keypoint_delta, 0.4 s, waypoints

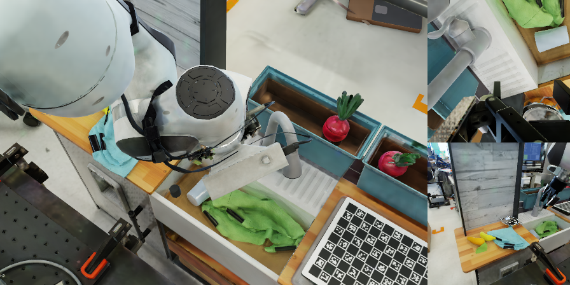R 22 736 445, 10 94 34, -90 23 -37, 61. Camera 876, 0 85 53, 100 0 0

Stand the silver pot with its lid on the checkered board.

R421589583464519483459482518
